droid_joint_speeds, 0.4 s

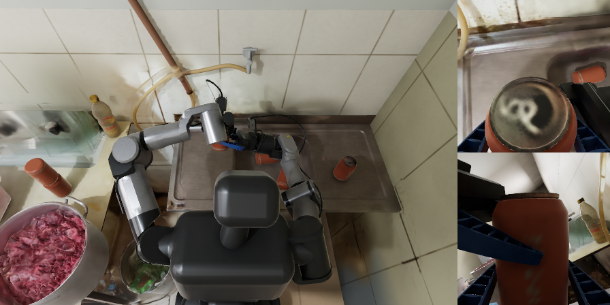R joints -56 -23 17 -45 41 -81 25, 462 44 373, -4 96 28, 86 18 -49, 73. L joints -107 51 -64 -99 77 87 20, 483 43 401, 57 -5 -82, -9 -100 0, 71. Camera -190 9 1264, 55 0 -84, 0 -100 0

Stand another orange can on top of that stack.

[0.00, 0.00, 0.00, 0.01, 0.00, -0.01, -0.01, 0.00, 0.00, -0.01, -0.01, 0.00, 0.00, 0.00, 0.00, 0.51]
